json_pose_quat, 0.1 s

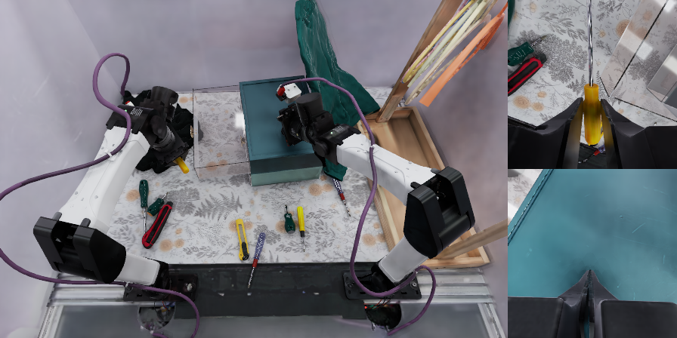R 412 -52 183, 73 44 -52, 53 -85 2, 0. L 302 248 209, 41 13 -90, 56 -82 14, 17. Camera -129 21 853, 52 2 -85, -1 -100 -3
{"right": {"position": [0.412, -0.052, 0.183], "rotation": [0.125, -0.838, -0.245, -0.471], "gripper": 0.000}, "left": {"position": [0.302, 0.248, 0.209], "rotation": [0.002, 0.927, 0.302, 0.223], "gripper": 0.017}}

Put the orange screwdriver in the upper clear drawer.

{"right": {"position": [0.400, -0.057, 0.156], "rotation": [0.118, -0.860, -0.252, -0.427]}, "left": {"position": [0.328, 0.228, 0.222], "rotation": [0.006, 0.956, 0.184, 0.228], "gripper": 0.000}}
